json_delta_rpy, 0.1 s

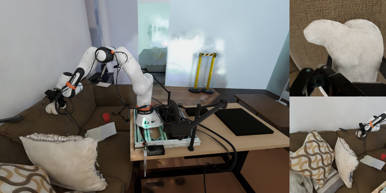R 756 -165 405, 54 -7 -84, 81 -21 55, 75. Camera 77 950 992, -8 -90 -43, -100 9 0

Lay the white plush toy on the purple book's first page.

{"arm": {"position": {"x": -12.2, "y": -2.3, "z": -7.4}, "rotation": {"roll": -0.1, "pitch": 0.7, "yaw": 0.8}, "grip": 0.40}}
